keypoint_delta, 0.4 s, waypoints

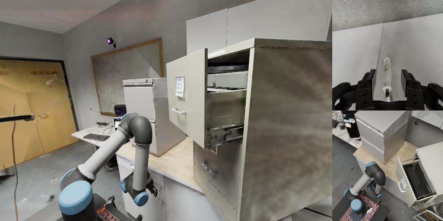R -141 840 847, 23 95 22, -70 0 71, 36. Camera 669, -1 23 97, 100 6 0

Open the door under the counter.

R536549532503499497497499503
